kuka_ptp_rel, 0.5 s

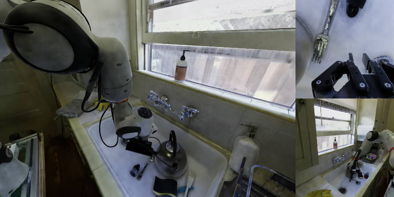R joints -32 55 18 -119 1 173 -61, 520 -71 -116, 7 23 -97, -62 77 14, 29. Camera 236 -464 501, 58 67 -46, 76 -65 2

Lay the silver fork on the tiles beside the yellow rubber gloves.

PTP_REL {A1 8.53, A2 -3.58, A3 -9.36, A4 -0.14, A5 2.90, A6 -1.92, A7 10.32}
GRIP(28.8)
